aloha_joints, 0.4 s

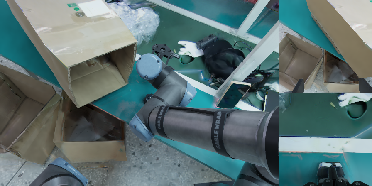R joints -44 -106 -127 -28 59 74, 532 -144 60, 46 -27 -85, -51 -86 0, 2. L joints -44 -54 -110 -85 71 42, 376 378 433, 49 2 -87, 0 -100 -3, 88. Camera 77 9 756, 46 -8 -88, -8 -100 4
[-0.764, -0.938, -1.914, -1.475, 1.236, 0.739, 1.00, -0.759, -1.848, -2.220, -0.495, 1.030, 1.292, 0.02]

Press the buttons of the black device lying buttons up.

[-0.764, -0.938, -1.914, -1.475, 1.236, 0.739, 1.00, -0.763, -1.860, -2.213, -0.496, 1.029, 1.299, 0.03]
